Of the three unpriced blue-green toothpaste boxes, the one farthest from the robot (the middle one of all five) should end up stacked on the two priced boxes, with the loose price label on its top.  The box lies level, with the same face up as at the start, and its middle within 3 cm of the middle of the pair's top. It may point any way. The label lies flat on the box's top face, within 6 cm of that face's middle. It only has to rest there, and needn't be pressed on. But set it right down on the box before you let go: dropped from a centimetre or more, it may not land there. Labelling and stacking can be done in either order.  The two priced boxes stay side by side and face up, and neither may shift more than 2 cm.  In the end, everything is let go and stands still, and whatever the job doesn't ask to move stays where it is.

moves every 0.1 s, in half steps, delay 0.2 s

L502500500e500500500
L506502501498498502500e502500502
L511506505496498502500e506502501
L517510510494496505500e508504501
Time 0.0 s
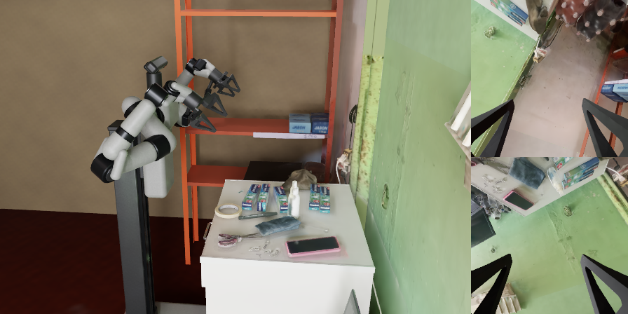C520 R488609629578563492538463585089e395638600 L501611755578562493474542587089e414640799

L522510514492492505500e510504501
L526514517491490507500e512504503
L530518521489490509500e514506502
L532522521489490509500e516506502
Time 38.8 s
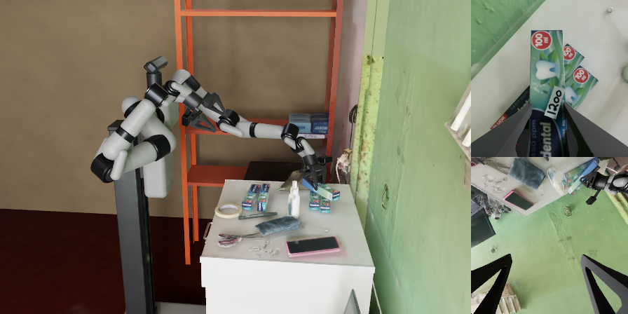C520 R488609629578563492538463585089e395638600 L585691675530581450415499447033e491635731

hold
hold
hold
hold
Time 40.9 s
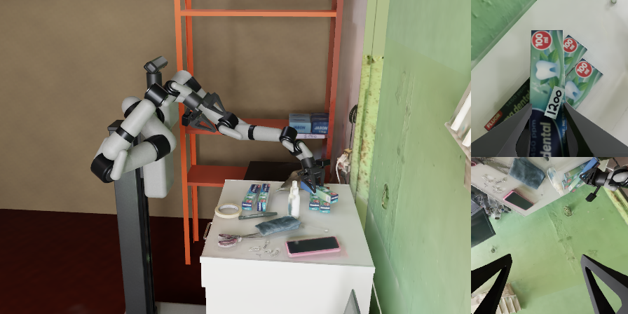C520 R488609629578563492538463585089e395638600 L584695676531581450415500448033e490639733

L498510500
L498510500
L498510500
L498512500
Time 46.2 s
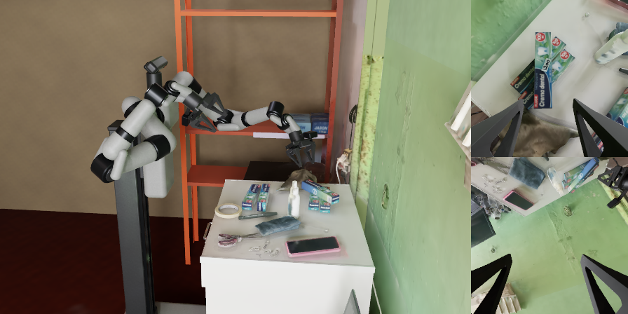C520 R488609629578563492538463585089e395638600 L572670689532581450415501447065e487641755

done
